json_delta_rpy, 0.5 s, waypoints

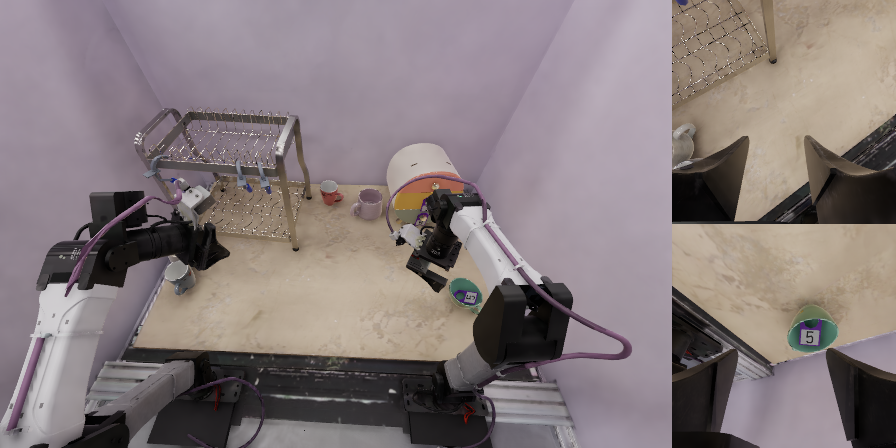R 266 -308 158, -1 1 -100, 87 -50 -2, 88. L 238 244 307, 66 -47 -58, -58 -81 1, 55. Camera -91 -47 801, 63 4 -78, 4 -100 -1

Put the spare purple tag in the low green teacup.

{"done": true}
